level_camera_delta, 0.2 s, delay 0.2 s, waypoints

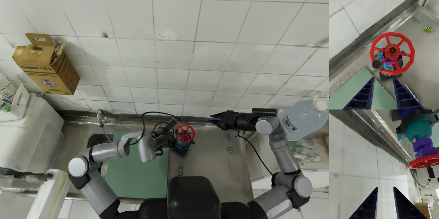R 241 886 429, -68 64 36, -54 -9 -84, 28. L 39 894 337, 47 76 45, 70 -1 -72, 33. Camera 1170, -1 88 48, 100 1 0

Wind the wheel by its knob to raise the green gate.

R501494504502503504501 L498498510503501499501
